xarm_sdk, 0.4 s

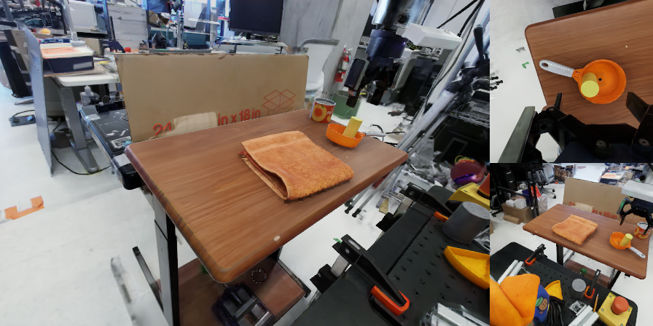R 545 -163 97, -1 0 -100, 15 99 0, 89. Camera 278 426 255, 63 -56 -53, -60 -79 13
arm.set_servo_cartesian([545.4, -163.2, 97.3, -180.0, -0.7, 171.6])
arm.set_gripper_position(850)

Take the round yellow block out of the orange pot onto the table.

arm.set_servo_cartesian([548.0, -166.6, 97.0, -180.3, -0.3, 171.9])
